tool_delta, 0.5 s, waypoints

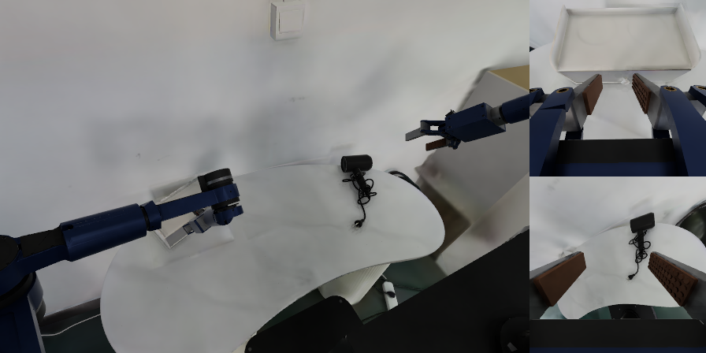R 425 454 559, -43 77 46, 88 46 6, 75. L -223 704 466, -45 77 45, 70 -1 71, 41. Camera 799, 0 73 69, 100 0 0

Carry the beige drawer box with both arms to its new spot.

L522488477500500500501
